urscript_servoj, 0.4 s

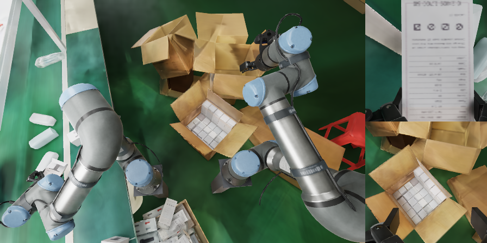R joints -72 -54 -111 -77 81 14, 372 -311 423, 48 -1 -88, 1 -100 2, 88. L joints 35 -88 -130 -65 49 -18, 52 709 134, 64 24 -73, 33 77 55, 74. Camera -179 44 1029, 46 -2 -89, -9 -100 -2
servoj([-1.2538, -0.9361, -1.9427, -1.3525, 1.4182, 0.2481]) # right
rq_move(0) # right
servoj([0.6162, -1.5342, -2.2706, -1.1355, 0.8536, -0.3216]) # left
rq_move(39) # left

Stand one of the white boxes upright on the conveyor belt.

servoj([0.7607, -1.9052, -1.8955, -1.7052, 0.5906, -0.4172]) # left
rq_move(41) # left
